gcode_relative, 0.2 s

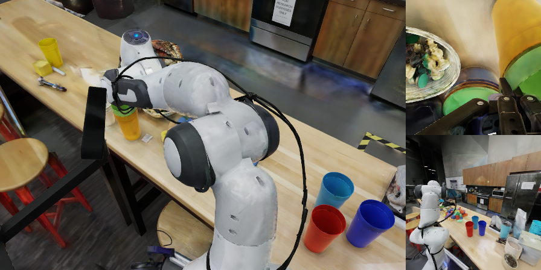R 433 582 170, 17 34 -93, -84 53 4, 3. Camera -196 -18 871, 61 31 -73, 44 -90 -1

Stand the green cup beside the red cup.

G91 G1 X0.4 Y0.0 Z22.0 A0.0 B0.0 C0.0 S0.0
